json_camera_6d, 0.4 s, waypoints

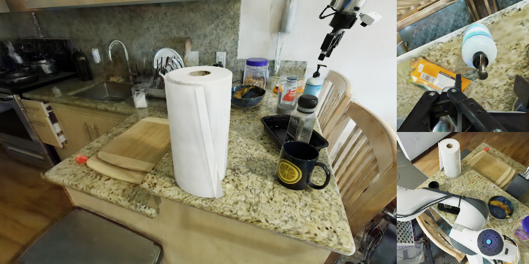R 539 -321 822, -8 76 64, -72 40 -56, 66. Camera 388, -3 -85 -52
{"arm": {"position": [0.539, -0.321, 0.822], "rotation": [0.689, 0.508, -0.517, -0.721, 0.404, -0.563], "gripper": 0.066}}

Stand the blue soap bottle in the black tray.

{"arm": {"position": [0.534, -0.327, 0.829], "rotation": [0.702, 0.516, -0.491, -0.703, 0.390, -0.594], "gripper": 0.066}}
